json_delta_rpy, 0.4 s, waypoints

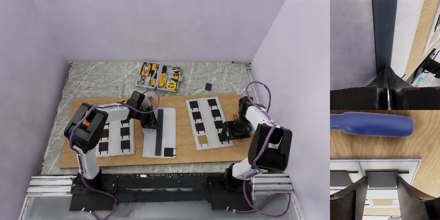R 226 -323 36, -2 1 -100, -99 -14 1, 43. L 280 17 33, 8 -71 -70, 4 -70 71, 0. Camera -164 10 964, 50 -2 -86, -1 -100 2

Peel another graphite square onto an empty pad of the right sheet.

{"right": {"rotation": {"roll": 0.0, "pitch": 0.3, "yaw": 0.2}, "grip": 0.69}, "left": {"position": {"x": -1.6, "y": 3.6, "z": -8.2}, "rotation": {"roll": 1.5, "pitch": 1.6, "yaw": 1.0}}}
